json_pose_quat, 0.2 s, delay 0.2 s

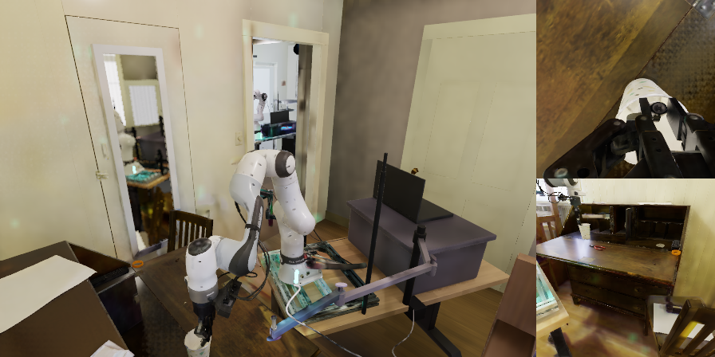R 444 360 136, 1 0 -100, 45 89 0, 22. Camera 467 1097 940, -28 -90 -34, -95 30 0
{"arm": {"position": [0.444, 0.360, 0.136], "rotation": [0.005, 0.230, 0.973, -0.001], "gripper": 0.022}}

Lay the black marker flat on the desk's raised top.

{"arm": {"position": [0.427, 0.366, 0.245], "rotation": [0.022, 0.220, 0.975, -0.006], "gripper": 0.000}}
